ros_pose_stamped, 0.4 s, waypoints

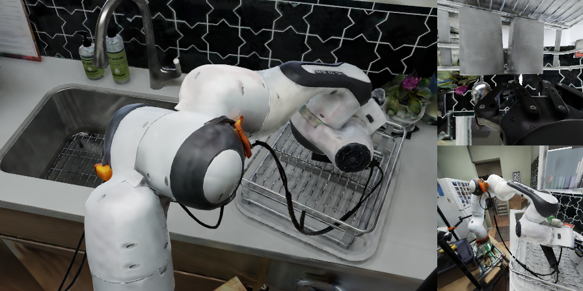R 708 267 155, 66 63 -40, -68 73 4, 35. Camera 1 -210 848, 37 57 -73, 84 -55 0
pose: {position: {x: 0.7077, y: 0.2673, z: 0.1545}, orientation: {x: -0.294, y: 0.784, z: 0.215, w: 0.503}}
gripper: {position: 0.0346}

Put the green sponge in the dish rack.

pose: {position: {x: 0.6833, y: 0.2609, z: 0.1781}, orientation: {x: -0.292, y: 0.796, z: 0.224, w: 0.480}}
gripper: {position: 0.0337}
